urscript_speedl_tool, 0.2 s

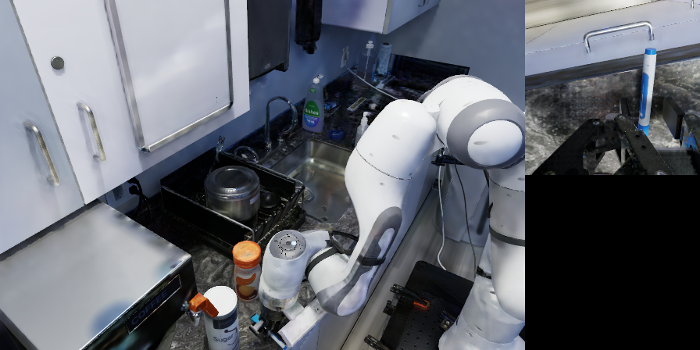R 19 856 539, -9 99 10, -73 0 -69, 37. Camera 873, 0 57 82, 100 0 0

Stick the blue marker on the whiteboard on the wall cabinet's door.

speedl(in_tool([0.000, 0.000, 0.000, 0.00, 0.00, 0.00]), a=5)
rq_move(188)
